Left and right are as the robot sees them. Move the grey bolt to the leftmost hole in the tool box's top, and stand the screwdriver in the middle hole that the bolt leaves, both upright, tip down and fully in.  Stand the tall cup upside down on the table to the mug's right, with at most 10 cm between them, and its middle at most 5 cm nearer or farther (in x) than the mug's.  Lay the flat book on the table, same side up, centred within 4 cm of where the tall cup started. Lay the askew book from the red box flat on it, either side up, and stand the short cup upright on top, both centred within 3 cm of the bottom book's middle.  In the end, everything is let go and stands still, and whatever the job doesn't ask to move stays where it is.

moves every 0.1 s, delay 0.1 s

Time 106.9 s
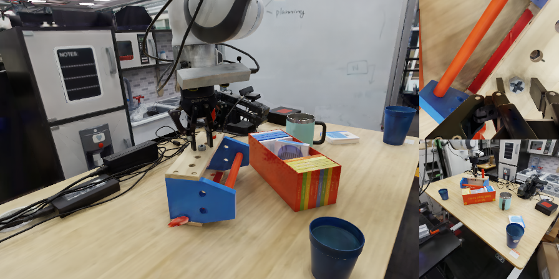C521 R491559388501600499406501465036e587438344

R501501499
R502501498
R502501498
R502500499
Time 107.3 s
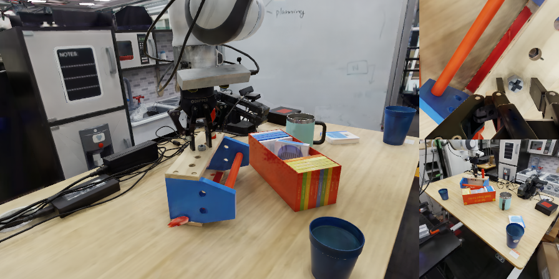C521 R491559388500600500406500465036e587438344

R502499499
R501498499
R501498499
R501498499
R501498499500500500464
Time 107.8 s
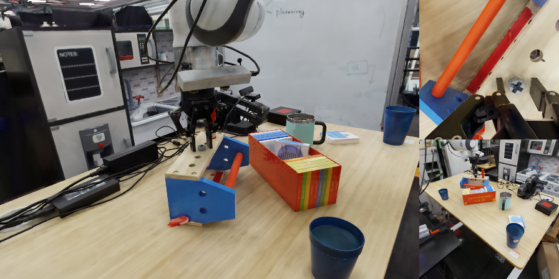C521 R491560388500600500406500465036e587438344

R501498499500500500464
R501498499500500500466
R501498500500500500476
R500499500500500500484
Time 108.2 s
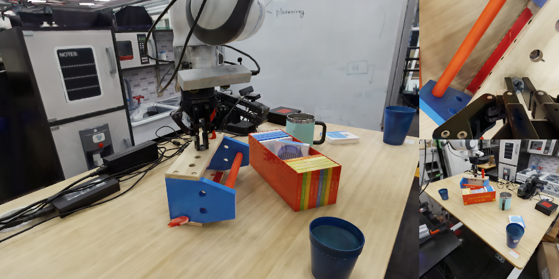C521 R491559388500600500406500465016e587438343

R500500500500500500484
R502499499500500500484
R504498499
R504493499
R505488499
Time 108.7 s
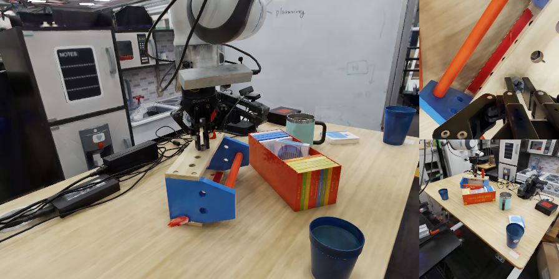C521 R492559388500600500406500465016e587437343

R504480499
R504475498
R503470498
R503468498
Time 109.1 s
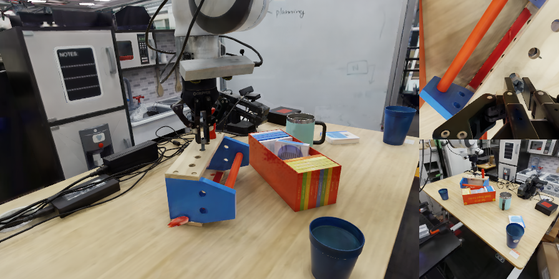C521 R492554388499600501406499465016e589434342

R501473490
R498478483498500498490
R494487467497500498490
R490493454497501498490
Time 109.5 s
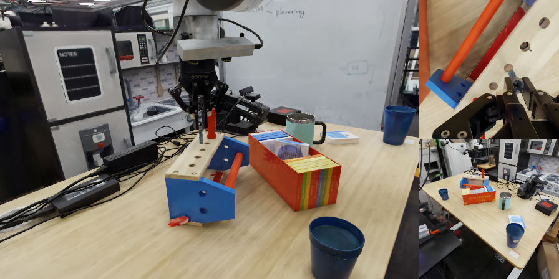C521 R491546387498600502406499465016e591430340

R489499449497501498490
R489502449498501497490
R493507462
R496510475
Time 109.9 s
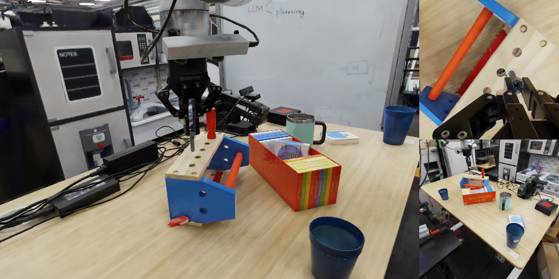C521 R487545373499600501406499465016e589429336

R500510488
R501509497
R500508501
R499508501
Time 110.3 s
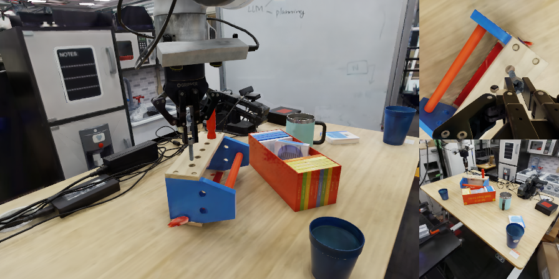C521 R487547368500600500406500465016e589429334

R498507502
R497507502
R496507502
R496506502
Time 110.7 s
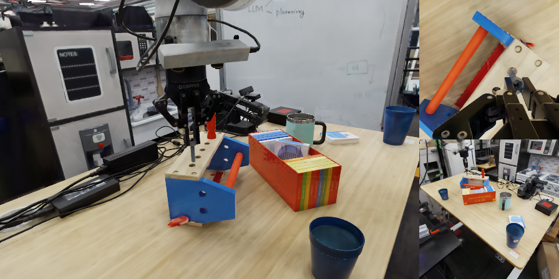C521 R488548368501600500406501465016e589429334

R496506502
R495506502
R495506502
R495505502
R495504502
R495501502
R496500502
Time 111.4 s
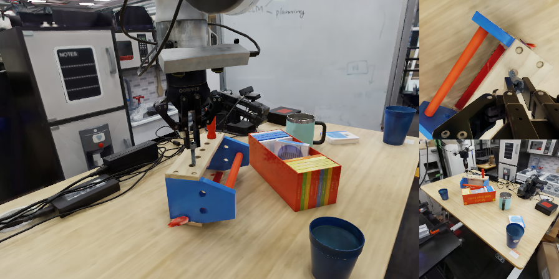C521 R487550368501600500406501466016e588430334

R497499501
hold
hold
hold
